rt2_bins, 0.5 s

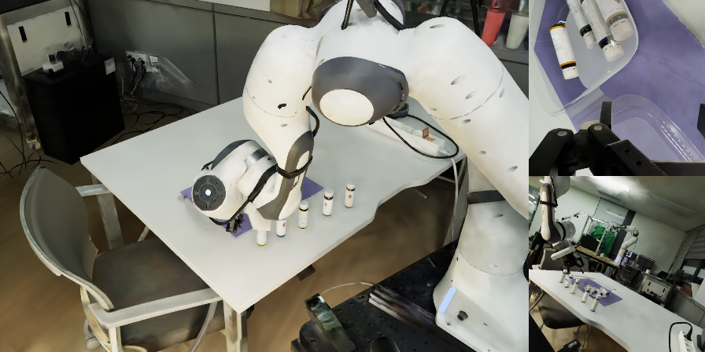R 542 201 55, 53 -51 -67, -49 46 -74, 69. Camera -307 679 836, 69 -44 -58, -54 -84 0

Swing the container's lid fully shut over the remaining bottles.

0 138 127 128 127 127 130 52
